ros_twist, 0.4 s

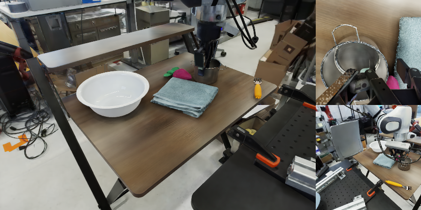R 599 -52 56, -2 1 -100, -31 95 2, 38. Camera 212 476 374, 62 -51 -59, -64 -77 -1

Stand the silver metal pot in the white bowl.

twist: {linear: {x: 0.000, y: 0.000, z: 0.000}, angular: {x: 0.00, y: 0.00, z: -0.02}}
gripper: {position: 0.000}
